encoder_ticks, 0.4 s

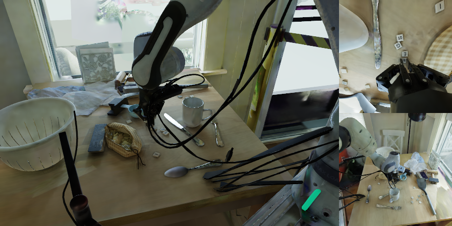R joints 11 37 0 -115 -2 152 13, 586 117 15, 0 0 -100, -1 100 0, 17. Camera -61 539 558, 65 -53 -54, -63 -78 0
2170,2473,2049,744,2020,3781,2196,17

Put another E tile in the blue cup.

2171,2462,2042,845,2037,3665,2283,0
